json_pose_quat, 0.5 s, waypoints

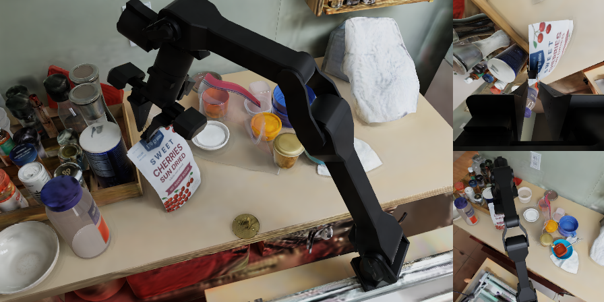R 304 373 200, -5 45 -89, -71 -64 -28, 16. Camera -194 347 712, 62 -16 -77, -25 -97 0
{"arm": {"position": [0.304, 0.373, 0.200], "rotation": [0.204, -0.899, 0.370, 0.112], "gripper": 0.016}}

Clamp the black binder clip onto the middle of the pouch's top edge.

{"arm": {"position": [0.288, 0.359, 0.206], "rotation": [0.173, -0.902, 0.377, 0.124], "gripper": 0.012}}
